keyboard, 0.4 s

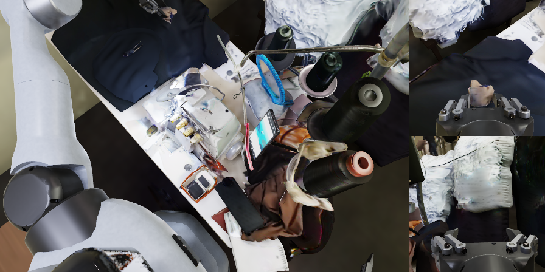R 407 733 -43, 49 29 82, 86 3 -52, 90. L -134 865 754, 52 85 3, 6 0 -100, 41. Camera 973, 0 94 33, 100 0 0

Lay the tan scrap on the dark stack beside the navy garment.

L> a1 f23 w4 q1 x41
